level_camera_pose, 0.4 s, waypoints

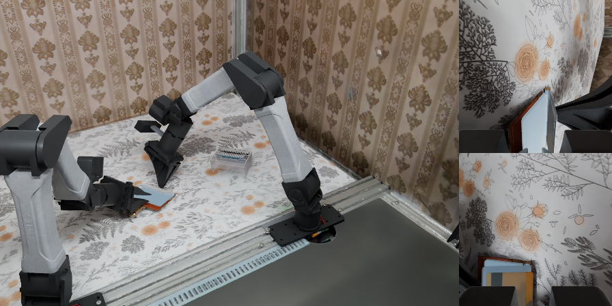R -188 746 976, -51 83 -23, 39 46 80, 6. L -222 737 903, 41 54 74, 25 -84 48, 16. Camera 762, 0 55 84, 100 0 0
R453686494449583477539546580006 L444684476541554574525416548016

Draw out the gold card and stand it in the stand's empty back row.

R453686494450584480541544580008 L443683476538556574526417549024
